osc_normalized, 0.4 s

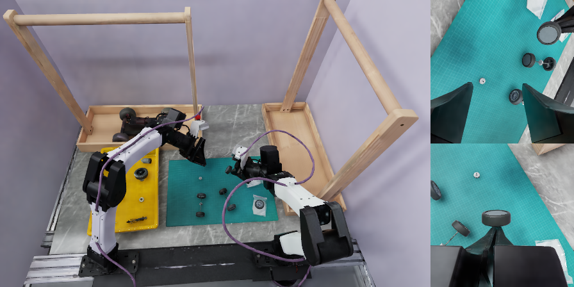R 301 -151 103, 44 77 -46, 88 -46 8, 1. L 356 -19 119, 0 -73 -68, -72 -47 51, 65. Camera -156 -49 972, 57 -3 -82, -5 -100 1

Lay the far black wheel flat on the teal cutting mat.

[0.033, 0.064, 0.027, -0.004, 0.006, -0.010, 1.00, 0.047, -0.088, 0.124, -0.383, 0.126, -0.038, -0.51]
